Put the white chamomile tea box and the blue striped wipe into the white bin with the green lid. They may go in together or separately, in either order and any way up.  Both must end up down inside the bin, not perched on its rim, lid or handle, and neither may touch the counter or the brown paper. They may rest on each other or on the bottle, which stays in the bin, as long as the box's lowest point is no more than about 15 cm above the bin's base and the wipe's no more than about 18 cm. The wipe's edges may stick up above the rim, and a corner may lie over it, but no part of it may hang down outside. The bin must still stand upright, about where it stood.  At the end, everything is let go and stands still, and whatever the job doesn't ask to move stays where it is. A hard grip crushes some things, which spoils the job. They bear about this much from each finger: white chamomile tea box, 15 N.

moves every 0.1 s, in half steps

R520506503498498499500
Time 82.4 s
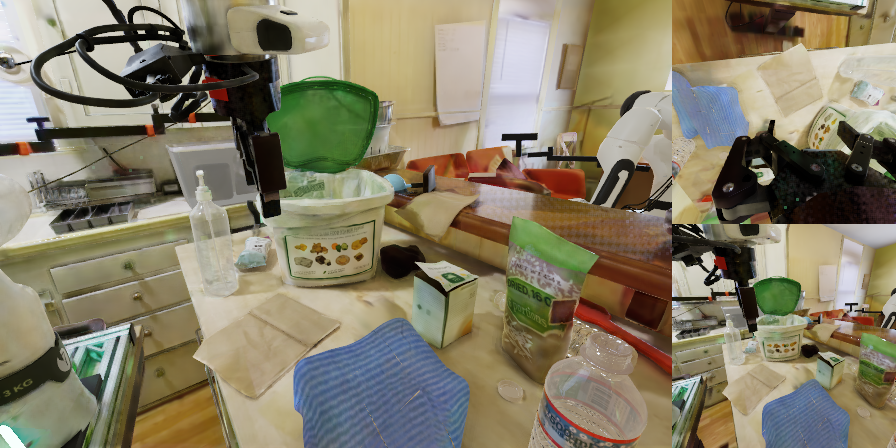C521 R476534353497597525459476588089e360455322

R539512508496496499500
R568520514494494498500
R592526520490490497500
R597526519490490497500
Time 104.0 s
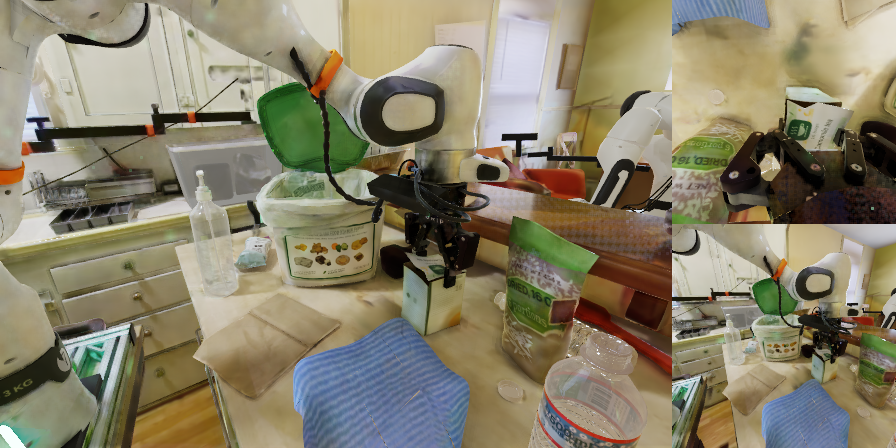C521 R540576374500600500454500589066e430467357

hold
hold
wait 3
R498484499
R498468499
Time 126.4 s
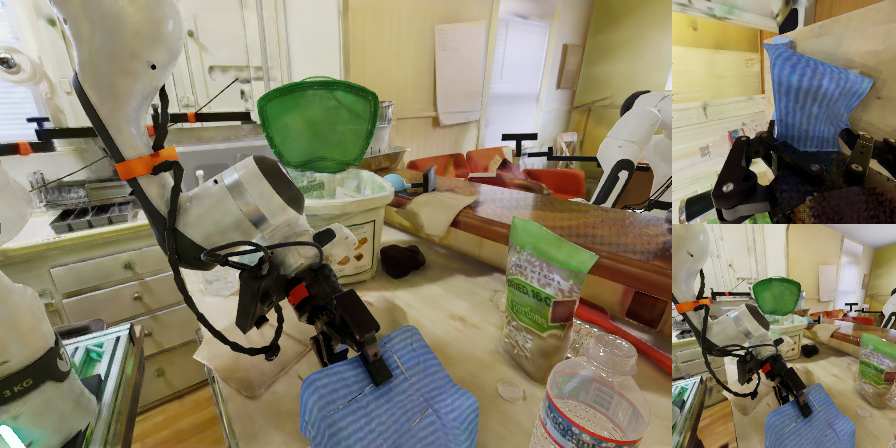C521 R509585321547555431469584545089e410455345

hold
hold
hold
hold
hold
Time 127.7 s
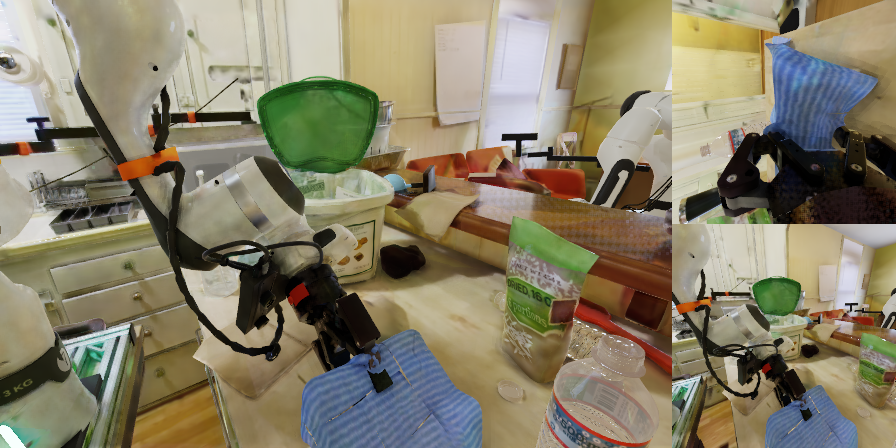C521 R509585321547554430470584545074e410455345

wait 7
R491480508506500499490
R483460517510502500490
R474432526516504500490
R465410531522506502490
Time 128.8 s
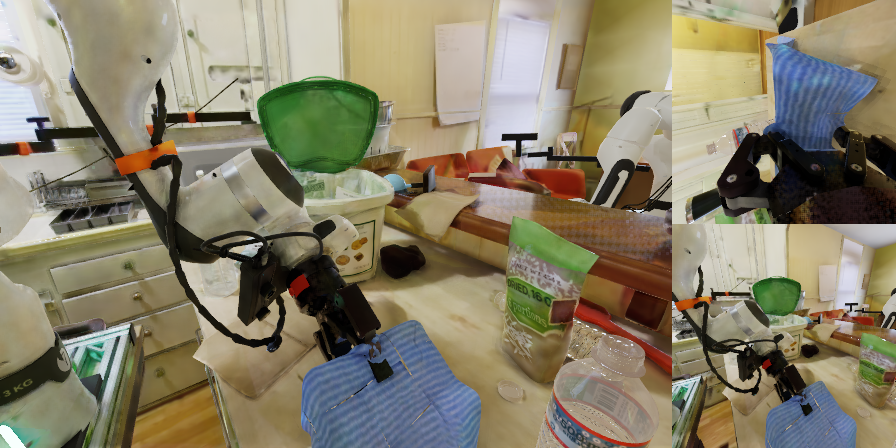C521 R509581322547555431472583548074e406453344

R459382532530508504490
R458364527539508503490
R459348526544508502490
R461344523547508502490
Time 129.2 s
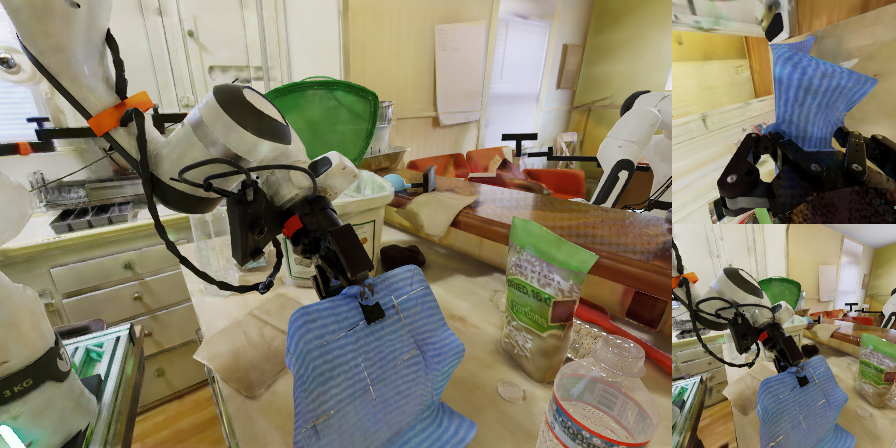C521 R507562326542565437476575561074e389450337

R463346524550508502490
R466350529550508502490
R472354544549508503490
R479360558549508503490
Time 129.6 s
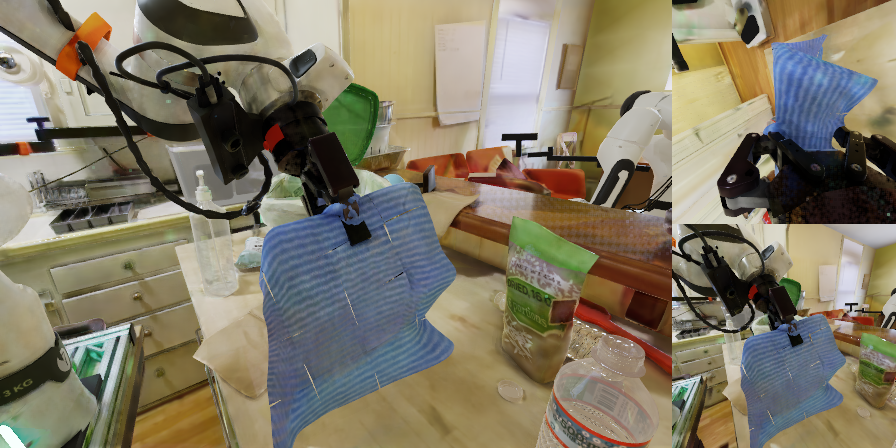C521 R504539329539577450482560578074e370451329

R488368580547506505490
R494376590547506505490
R500386602545506505490
R505392612545506505490
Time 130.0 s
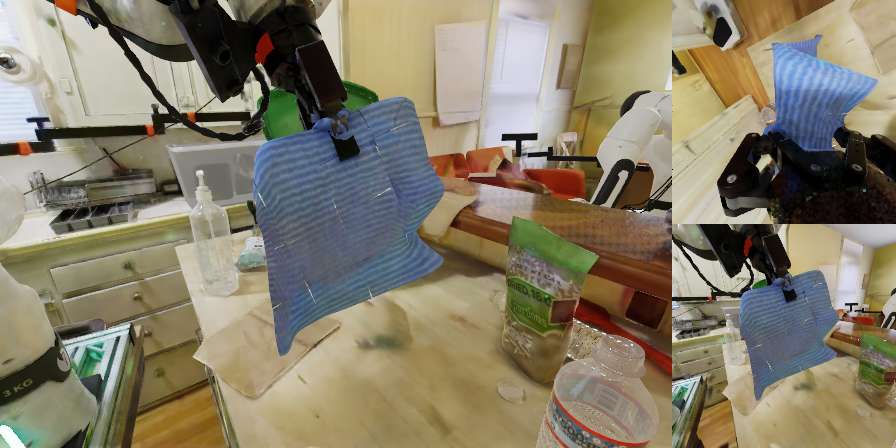C521 R503519340537586465488541590074e365453325

R508396619545506505490
R509398623542506505490
R513400628542508505490
R515404632542510505490
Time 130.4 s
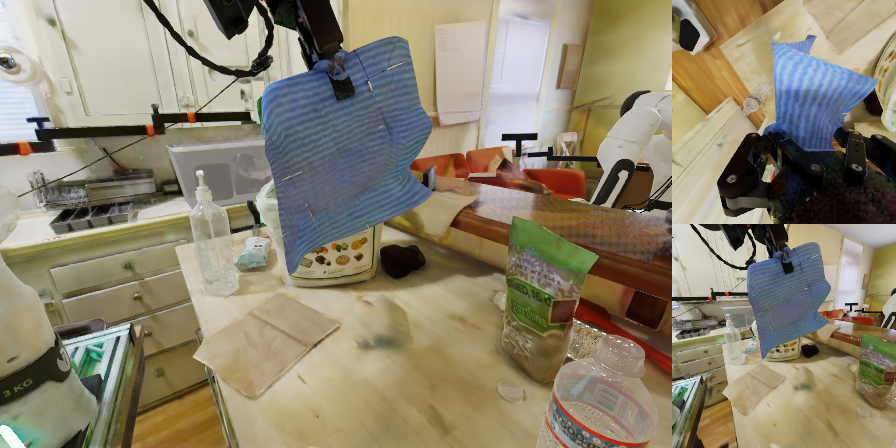C521 R504504356537591482493522597074e368452325

R515420625539510506490
R514434617535508505490
R512446610532508505490
R510464580525506504490
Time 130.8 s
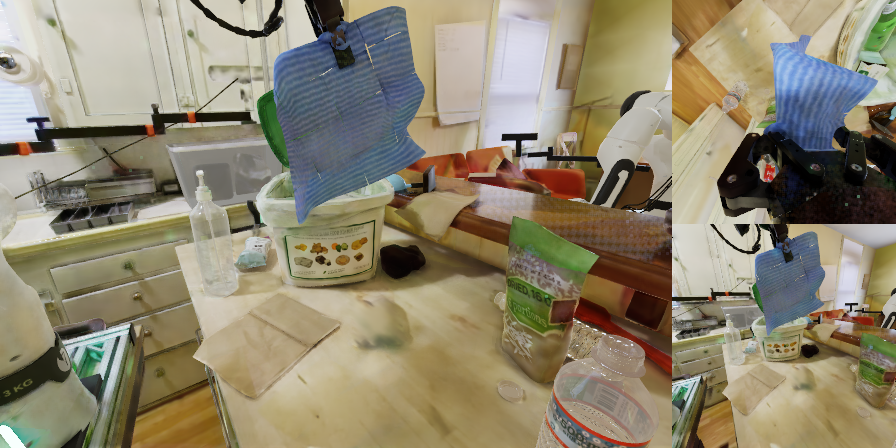C521 R505494371536593494498507600074e372451327

R506470582523504506490
R504472588525504504490
R501468601527504504490
R501474582520504503490
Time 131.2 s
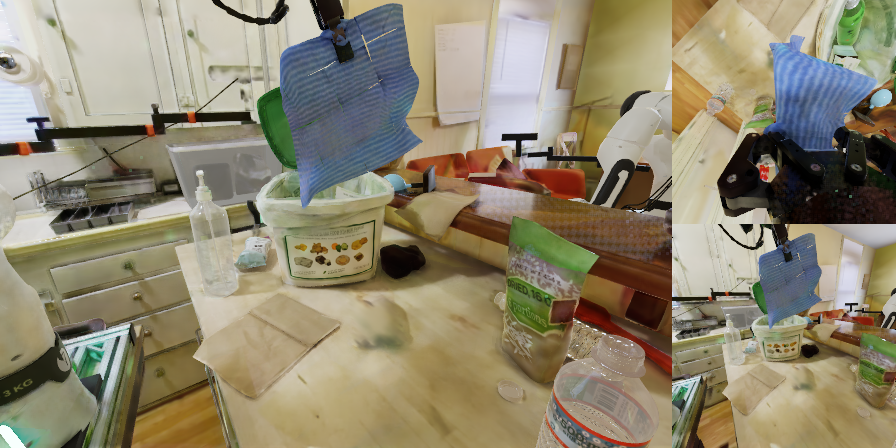C521 R506490382535593502501497600074e375451329

R500478587520504503490
R502482594523504503490
R501482608526504503490
R503484587522502502490
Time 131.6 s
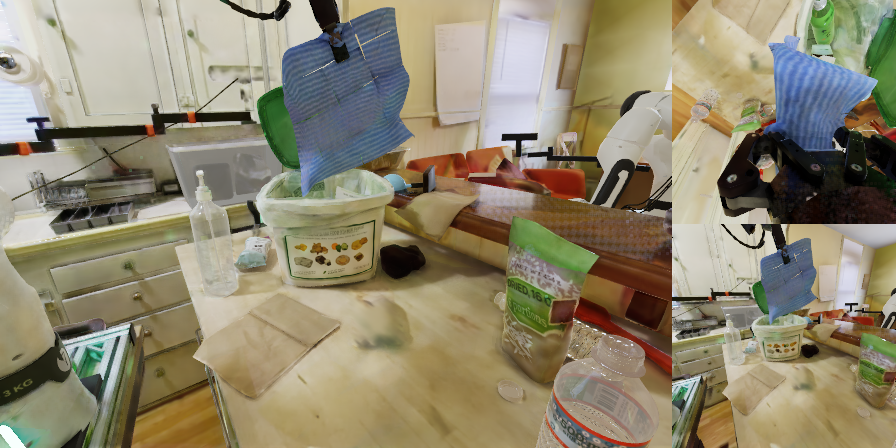C521 R505488393535593508504490599074e378450332

R504486585520502501490
R505490581520502501490
R505490581521502499490
R504492575520502501490
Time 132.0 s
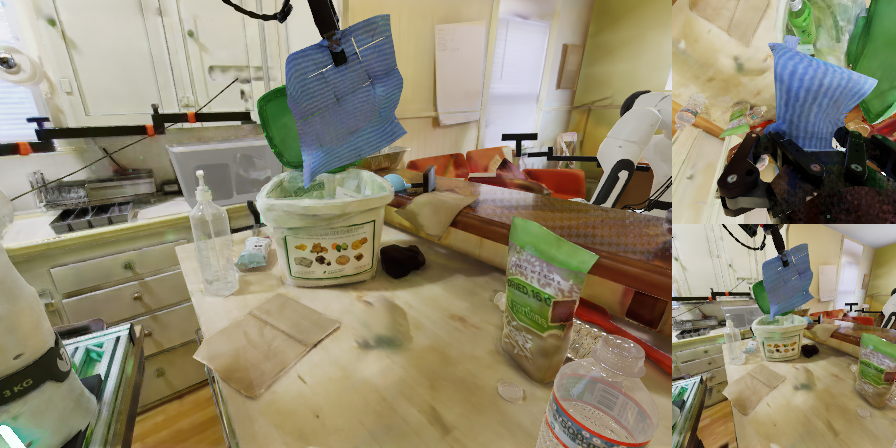C521 R505488402535593513506484598074e380450333

R503492567518500499490
R504490549516500500490
R503490544513500500490
R503490541513500500490
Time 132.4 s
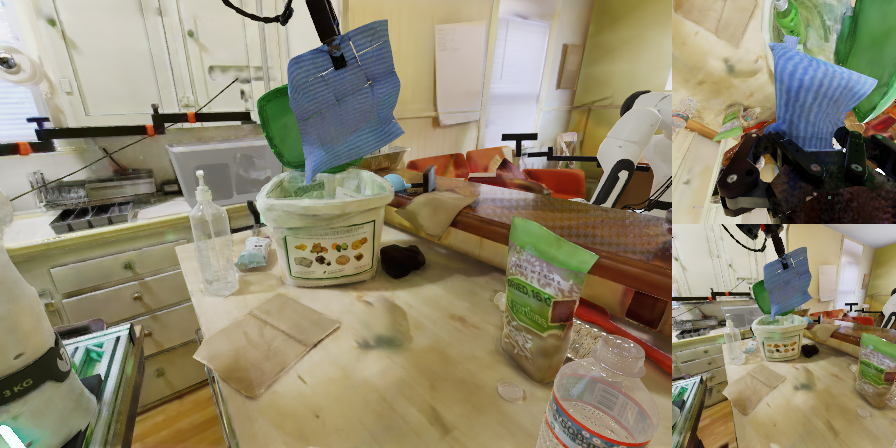C521 R505488407535592516508480598074e381450334

R502490542513498500490
R503490544513498500490
R503490544513498500490
R503490544513500500490
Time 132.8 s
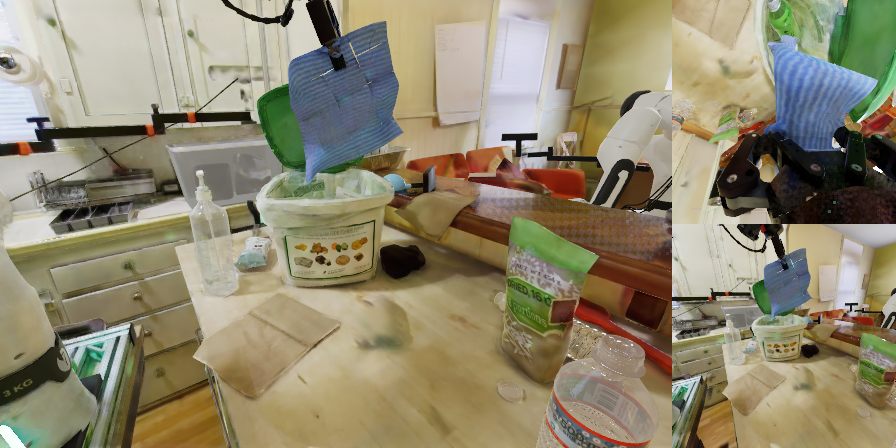C521 R505488410536592518508478597074e381450335

R503490538513500500490
R502490532512498502490
R502490527510498500490
R503490522510498500490
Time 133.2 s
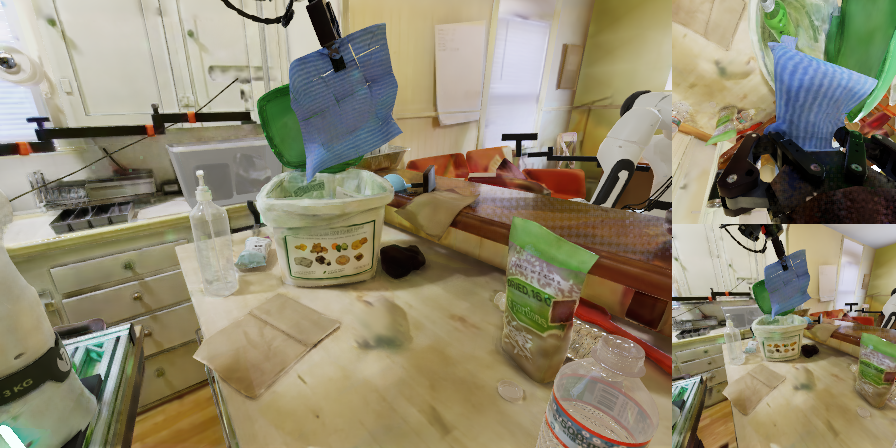C521 R505488412536592519509477597074e382450336

R503490522510498500490
R503490522510498500490
R502492517507498501490
R503496510
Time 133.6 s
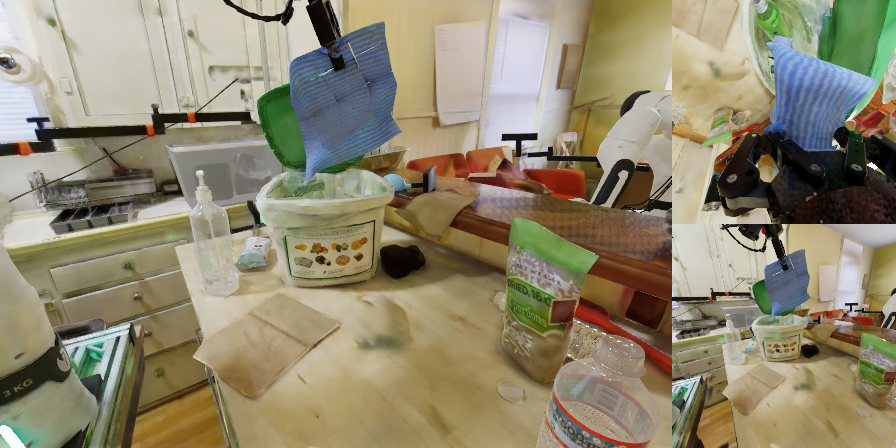C521 R505487415535591522508474596073e382450336

R503498502
hold
hold
hold
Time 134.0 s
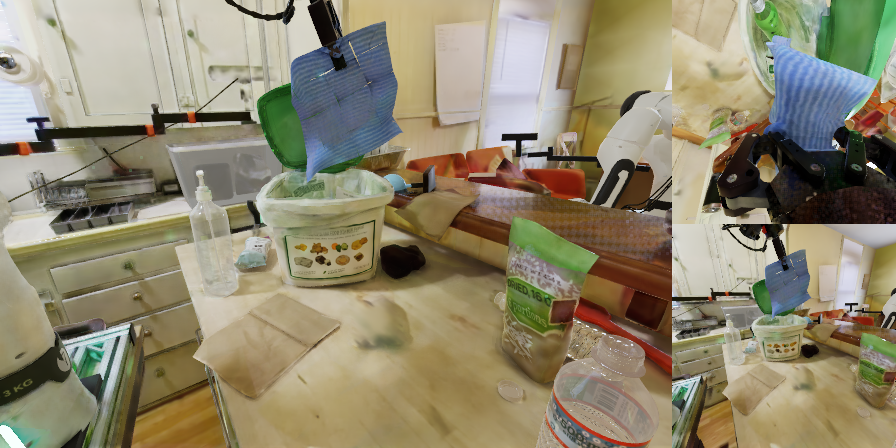C521 R505487415535591523509473596073e382450336

hold
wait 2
R493522499502496501490
R487542500502496504490
R478568508505494507490
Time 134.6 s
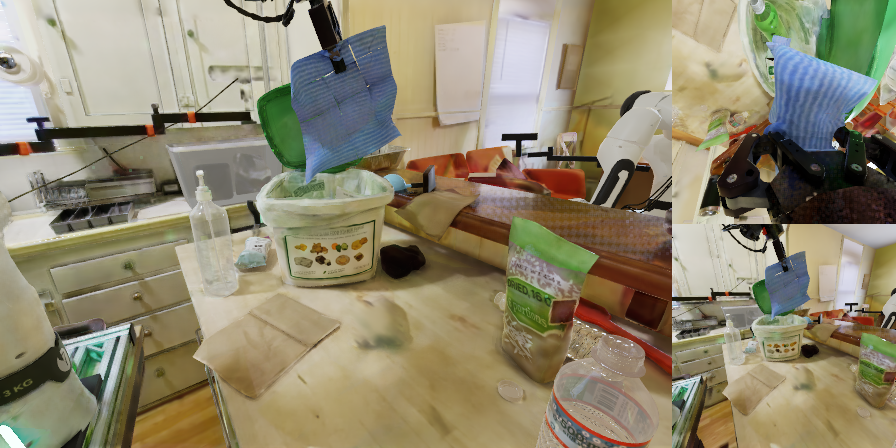C521 R505489416534591524507472596073e382450336

R469588513507494508490
R467578512505496507490
R460576522507496508490
R455572531508496506490
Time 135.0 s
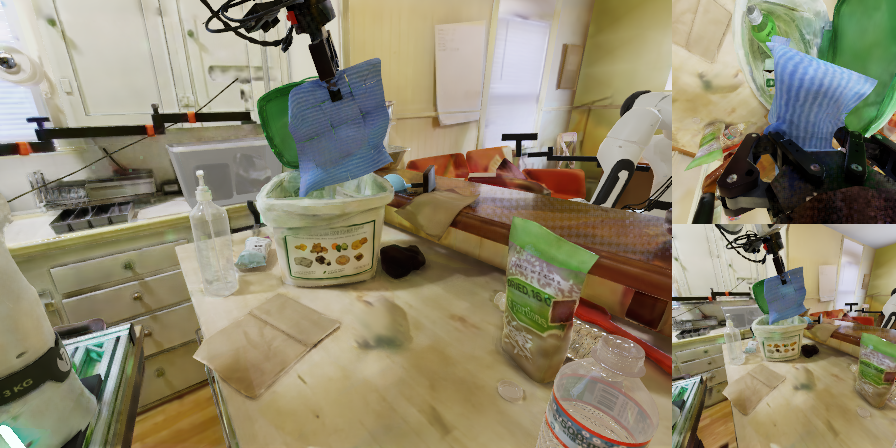C521 R502500419529592527507470595073e383450335

R459560529508496506490
R460570524504498508490
R465574518501498511490
R472570513498498512490
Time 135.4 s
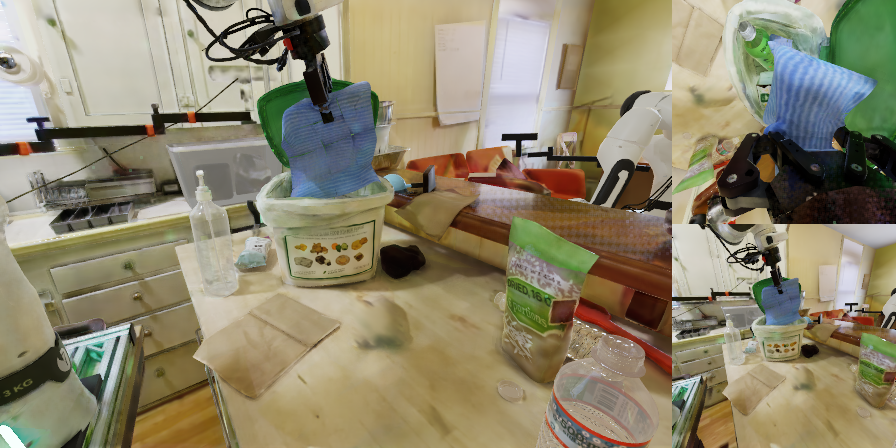C521 R498510424524593529507468595073e383450336

R478568508498500512490
R483562505497500510490
R486554502495500509490
R487546500497498507490
